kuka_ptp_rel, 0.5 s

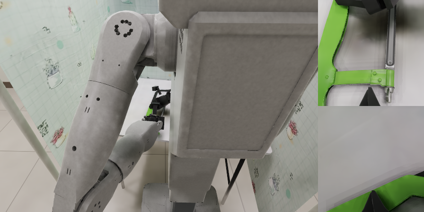R joints -4 -10 43 92 -13 -43 25, 408 201 22, 16 78 -61, 83 -44 -35, 0. L joints -49 16 -14 -127 13 26 -19, 260 163 37, 74 -4 -67, -5 -100 1, 0. Camera -481 120 764, 77 3 -64, 4 -100 0

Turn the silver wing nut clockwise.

L: PTP_REL {A1 1.47, A2 4.71, A3 -2.63, A4 -0.12, A5 0.41, A6 0.63, A7 1.20}
